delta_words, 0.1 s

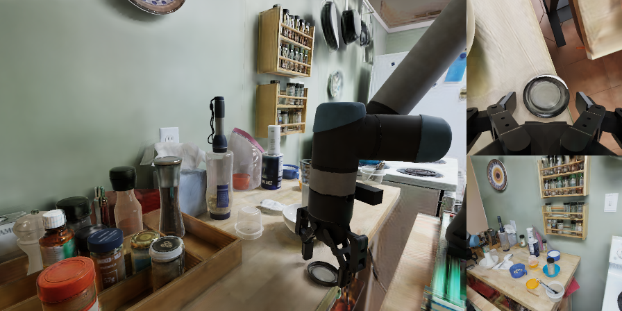R 174 291 394, 0 100 0, 46 0 -89, 76. Camera 311, 0 19 98, 100 -1 0

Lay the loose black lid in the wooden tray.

R down 3 tipaway 0 close 40
